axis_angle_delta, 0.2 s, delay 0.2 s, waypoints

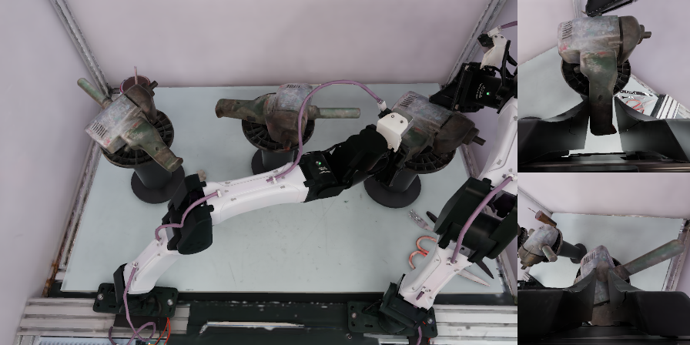R 431 -384 311, 72 53 -46, 38 -85 -37, 24. L 301 -281 247, 63 -71 -31, -71 -69 13, 47. Camera -192 -49 967, 52 8 -85, 8 -100 -4

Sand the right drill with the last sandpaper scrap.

right position: -2.3 -1.8 -0.4; rotation: -0.42 0.69 -0.58 4.7; gripper: 0.0
left position: 0.2 0.2 0.0; rotation: -0.24 0.32 0.92 0.6; gripper: 0.1
